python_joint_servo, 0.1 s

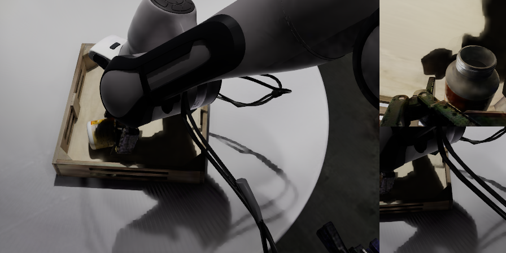R joints -22 46 31 -107 0 155 -70, 662 140 21, 12 36 -92, -94 33 1, 87. Camera 160 278 806, 47 -30 -83, -54 -84 0
arm.servo_j([-0.385, 0.802, 0.544, -1.875, 0.000, 2.697, -1.225])
arm.gripper.move(0.087)

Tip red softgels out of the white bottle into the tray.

arm.servo_j([-0.085, 0.753, 0.299, -1.729, -0.178, 2.465, -0.948])
